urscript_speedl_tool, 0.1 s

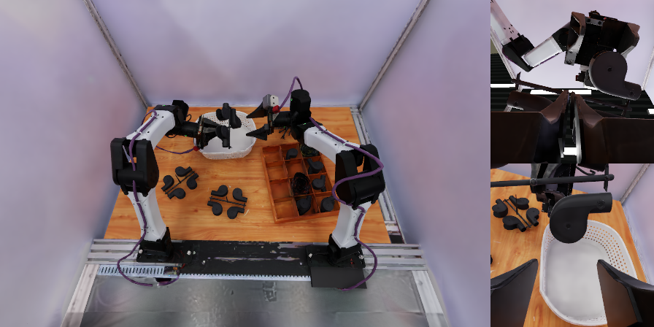R 4 615 530, -100 7 3, 1 -28 96, 67. L -92 595 491, 98 18 -9, 11 -12 99, 4. Camera 853, -2 86 51, 100 2 0

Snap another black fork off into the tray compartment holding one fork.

speedl(in_tool([0.001, 0.001, -0.004, 0.00, 0.00, 0.00]), a=5) # right
rq_move(62) # right
speedl(in_tool([0.000, 0.000, 0.000, 0.01, 0.00, -0.07]), a=5) # left
rq_move(255) # left
